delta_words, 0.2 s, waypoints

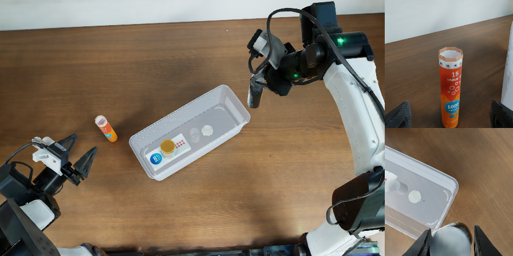R 155 660 382, -51 82 26, 51 4 86, 31. L -279 772 251, 55 13 83, 83 0 -55, 63. Camera 893, 0 93 36, 100 0 0

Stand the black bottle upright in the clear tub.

R left 45 up 39 near 20 tipaway 4 ccw 11 tipleft 4 close 31 L down 1 near 1 tipaway 1 open 1
